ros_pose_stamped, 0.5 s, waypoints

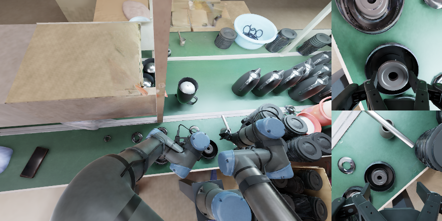R 251 -391 169, 0 1 -100, -71 -71 0, 87. L 253 -180 52, 0 0 -100, 97 -26 0, 62. Camera 162 -2 896, 40 -9 -91, -10 -99 5
right_pose: {position: {x: 0.2511, y: -0.3907, z: 0.1692}, orientation: {x: -0.924, y: 0.383, z: 0.003, w: 0.002}}
right_gripper: {position: 0.0873}
left_pose: {position: {x: 0.2528, y: -0.1804, z: 0.0522}, orientation: {x: 0.794, y: 0.608, z: 0.003, w: 0.000}}
left_gripper: {position: 0.0616}

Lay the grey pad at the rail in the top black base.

right_pose: {position: {x: 0.2509, y: -0.3908, z: 0.1690}, orientation: {x: -0.924, y: 0.383, z: 0.003, w: 0.002}}
right_gripper: {position: 0.0872}
left_pose: {position: {x: 0.2510, y: -0.1820, z: 0.0300}, orientation: {x: 0.794, y: 0.609, z: 0.003, w: 0.000}}
left_gripper: {position: 0.0277}
